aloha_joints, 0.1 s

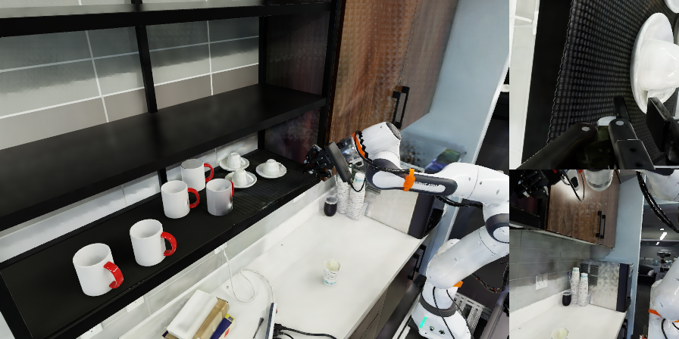R joints -2 -31 24 -113 11 140 96, 512 279 710, 77 28 -58, 57 10 81, 21. Camera -101 1219 1307, 59 -65 -48, -73 -68 0
[-0.032, -0.539, 0.415, -1.973, 0.198, 2.445, 1.679, 0.23]

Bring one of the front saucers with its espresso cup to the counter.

[-0.011, -0.456, 0.408, -1.954, 0.214, 2.508, 1.622, 0.23]
